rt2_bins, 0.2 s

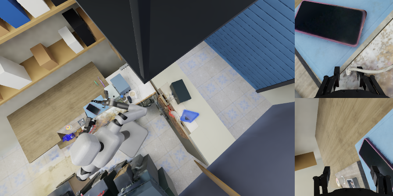R 413 -206 145, 80 37 -47, -43 -20 -88, 72. L 357 -22 31, 37 -55 -74, -91 -35 -20, 31. Camera -209 -324 1353, 13 -19 -97, -84 -54 -1

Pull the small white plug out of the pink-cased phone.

0 128 128 128 128 128 128 0 128 131 138 128 127 127 117
